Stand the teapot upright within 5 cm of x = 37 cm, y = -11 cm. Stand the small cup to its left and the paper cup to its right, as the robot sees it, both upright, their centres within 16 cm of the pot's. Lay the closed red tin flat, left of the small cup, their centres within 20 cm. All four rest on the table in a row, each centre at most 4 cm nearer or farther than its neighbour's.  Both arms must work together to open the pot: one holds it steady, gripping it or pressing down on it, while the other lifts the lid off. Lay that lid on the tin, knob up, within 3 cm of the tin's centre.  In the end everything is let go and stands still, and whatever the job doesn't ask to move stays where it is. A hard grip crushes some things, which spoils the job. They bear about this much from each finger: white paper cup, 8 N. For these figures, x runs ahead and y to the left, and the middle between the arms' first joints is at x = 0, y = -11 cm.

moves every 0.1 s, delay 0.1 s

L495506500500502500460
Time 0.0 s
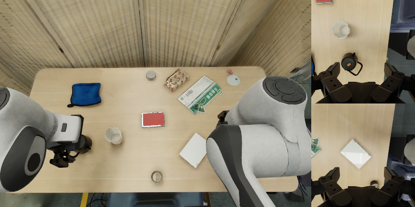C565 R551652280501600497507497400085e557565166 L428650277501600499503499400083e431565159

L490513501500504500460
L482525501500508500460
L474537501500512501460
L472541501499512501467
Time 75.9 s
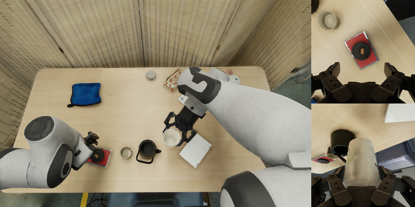C565 R513690289448563443574499432066e544568240 L424689279499600500434500425085e425558184

R506548498
R502544500
R499538502503501502500
R498527504503502502500
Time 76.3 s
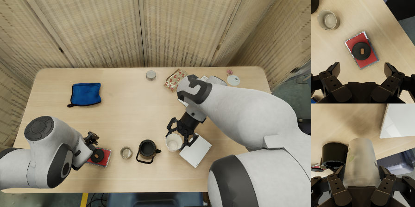C565 R515702287450564441575497434066e542571246 L424689279499600500434500425085e425558184

R497522505503502502500
R497519507504502502500
R496518507504502501500
R496518507503502501500
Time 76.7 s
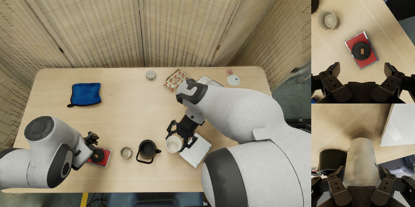C565 R515706287450564441575498434066e541574249 L424689279499600500434500425085e425558184

R496516506503502501500
R497516506503502502500
R497517506503502502500
R498517506503502502500
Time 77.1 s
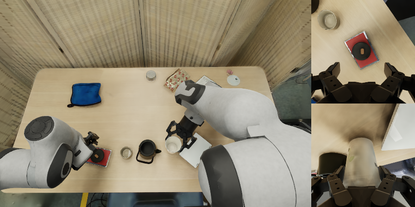C565 R515709287450563441575498434066e540575251 L424689279499600500434500425085e425558184

R498515506503502501500
R497512506503502501500
R497510507503502501500
R496508507504502501500
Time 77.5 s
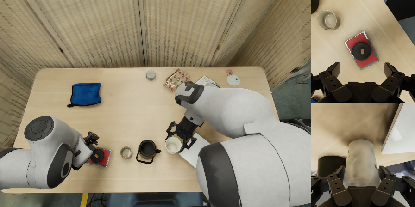C565 R515711287450563441575498434066e540576252 L424689279499600500434500425085e425558184

R497507506504502501500
R497507506503502501500
R498506503502502501500
R499505501
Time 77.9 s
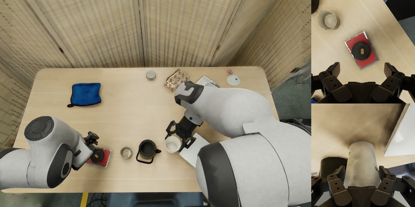C565 R515712288449564443574500433066e540577252 L424689279499600500434500425085e425558184

R500503500
hold
hold
hold
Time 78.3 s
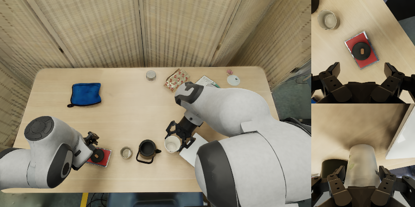C565 R515713289448564444574500432066e540577253 L424689279499600500434500425085e425558184

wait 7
R500498499500500500519
R500498499500500500519
R500498499500500500516
R500498499500500500507
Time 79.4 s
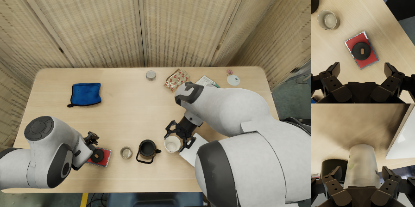C565 R515713289448564444574500432085e540577253 L424689279499600500434500425085e425558184

R503496502
R505494505
R512490510
R517486514
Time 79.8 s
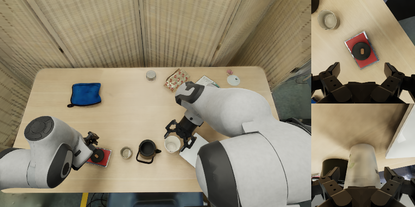C565 R515712290447565445573501431085e541576253 L424689279499600500434500425085e425558184

R528477523
R537470530
R531462524498497499500
R522457515498498499500
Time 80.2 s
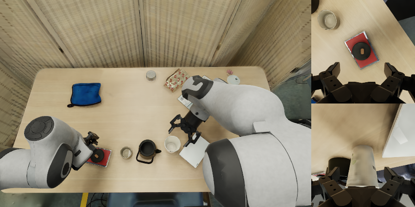C565 R522706296446565447572504431085e544575251 L424689279499600500434500425085e425558184

R511449505497497498500
R505441499496497498500
R503454497496497497500
R505470498497498497500
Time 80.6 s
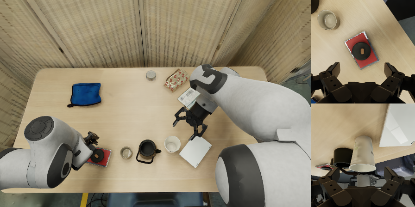C565 R523692299446565447573505432085e547571247 L424689279499600500434500425085e425558184

R506486497497498497500
R507496495496498497500
R508500493495498497500
R508500494495498497500
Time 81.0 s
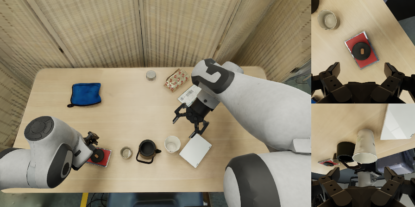C565 R523688299446565447573504432085e548569244 L424689279499600500434500425085e425558184

R506500496496498497500
R503501499498499498500
R501501502
R499501503
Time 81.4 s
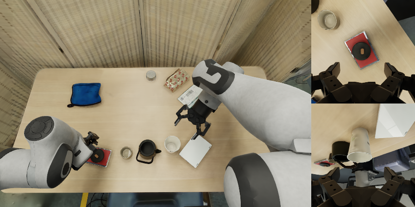C565 R525688297448565444573501432085e548569244 L424689279499600500434500425085e425558184

R499501503
R500501503
R500500502
hold
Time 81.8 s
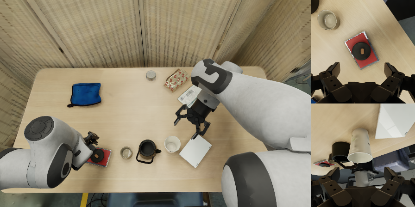C565 R525688298448565444574500433085e548569244 L424689279499600500434500425085e425558184

hold
hold
hold
hold
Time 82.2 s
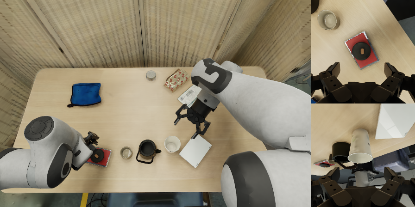C565 R525688298448565444574500433085e547569245 L424689279499600500434500425085e425558184

hold
hold
hold
hold
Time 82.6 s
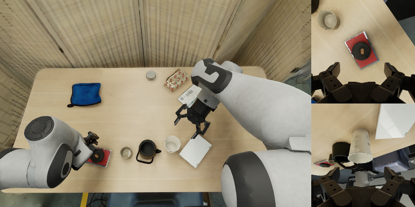C565 R525688298448565444574500433085e547569245 L424689279499600500434500425085e425558184

hold
hold
hold
hold
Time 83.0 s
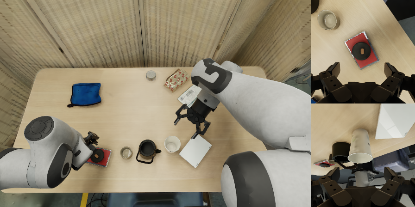C565 R525688298448565444574500433085e547569245 L424689279499600500434500425085e425558184

done
